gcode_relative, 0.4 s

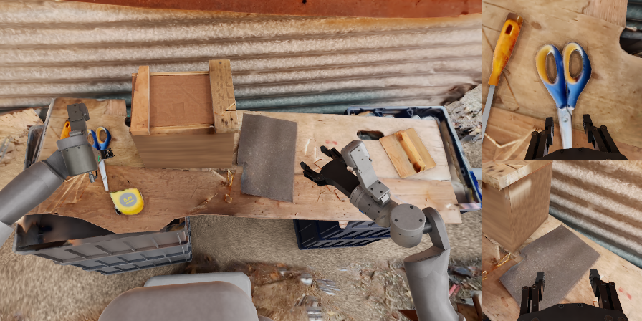R 416 -292 208, 77 43 -47, 56 -81 17, 59. L 501 273 29, 41 12 -91, 28 -96 0, 40. Camera 118 -10 889, 39 -13 -91, -6 -99 12

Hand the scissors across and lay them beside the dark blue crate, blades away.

T1 G91 G1 X0.0 Y0.0 Z0.0 A0.0 B0.0 C0.0 S58.7
T2 G91 G1 X0.4 Y1.2 Z-9.0 A0.0 B0.0 C-0.1 S40.0
